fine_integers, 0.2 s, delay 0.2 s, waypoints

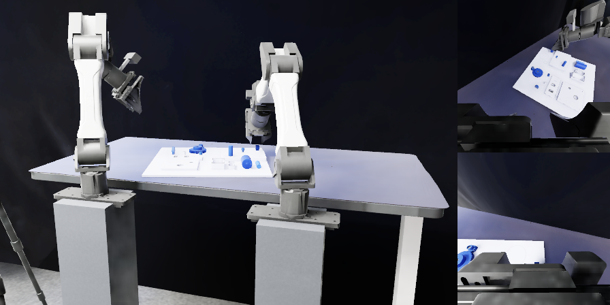R 562 -52 52, 82 27 -50, 31 -95 -2, 38. L 388 334 171, 53 -55 -65, -71 -70 2, 73. Camera -881 -338 343, 94 25 -22, 26 -97 0
56237,-5184,5161,-25552,-3894,-14672,3779,38812,33379,17133,23821,-9897,10916,7278

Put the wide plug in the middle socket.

56722,-5408,3369,-25809,-3965,-14549,3754,38756,33283,17132,23800,-9822,11071,7392
